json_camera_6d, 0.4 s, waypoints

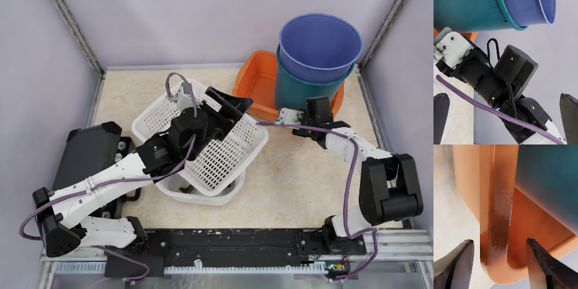R 347 -72 1010, 7 -20 98, 21 -95 -21, 37. L 57 -87 735, 51 -65 57, 36 -44 -82, 83. Camera 968, -4 -48 -88
{"right": {"position": [0.347, -0.072, 1.010], "rotation": [-0.975, -0.218, 0.029, 0.207, -0.955, -0.213], "gripper": 0.037}, "left": {"position": [0.057, -0.087, 0.735], "rotation": [-0.782, -0.624, -0.004, 0.356, -0.441, -0.824], "gripper": 0.083}}

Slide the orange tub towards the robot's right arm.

{"right": {"position": [0.347, -0.072, 1.011], "rotation": [-0.976, -0.216, 0.018, 0.208, -0.956, -0.207], "gripper": 0.038}, "left": {"position": [0.057, -0.087, 0.735], "rotation": [-0.781, -0.624, -0.004, 0.356, -0.440, -0.824], "gripper": 0.084}}
